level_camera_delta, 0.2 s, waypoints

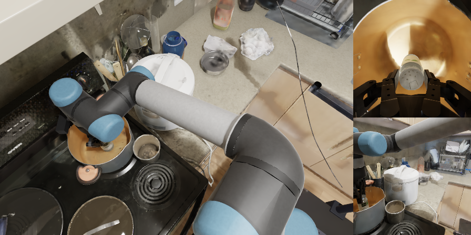R -276 740 313, 0 100 0, -3 0 100, 42. Camera 874, 0 88 47, 100 0 0

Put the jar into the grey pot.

R500523500500500500460
